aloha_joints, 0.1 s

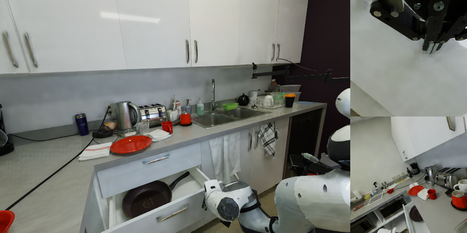R joints 76 97 -49 -103 19 164 54, 593 66 -259, 46 -66 -59, -28 -74 61, 1. Camera 371 700 380, 51 -83 -24, -86 -50 -8
[1.335, 1.690, -0.848, -1.793, 0.331, 2.871, 0.944, 0.01]

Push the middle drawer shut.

[1.240, 1.754, -0.889, -1.717, 0.076, 2.951, 1.007, 0.00]
